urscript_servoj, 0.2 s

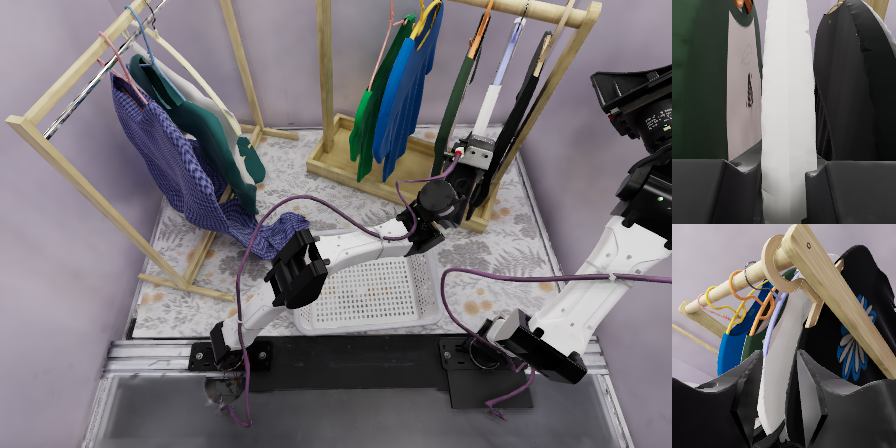R joints -40 70 110 -34 -40 45, 285 -377 564, 100 1 8, 6 -76 -65, 29. L joints -68 133 120 44 -40 19, 351 -241 381, 85 -36 39, -40 -92 3, 9. Camera -191 30 943, 52 2 -86, 0 -100 -2
servoj([-0.7008, 1.2233, 1.9121, -0.5891, -0.6984, 0.7825]) # right
rq_move(174) # right
servoj([-1.1917, 2.3296, 2.0909, 0.7747, -0.7063, 0.3372]) # left
rq_move(230) # left

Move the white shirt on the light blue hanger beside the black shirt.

rq_move(173) # right
servoj([-1.1903, 2.3352, 2.0784, 0.7839, -0.7005, 0.3317]) # left
rq_move(255) # left
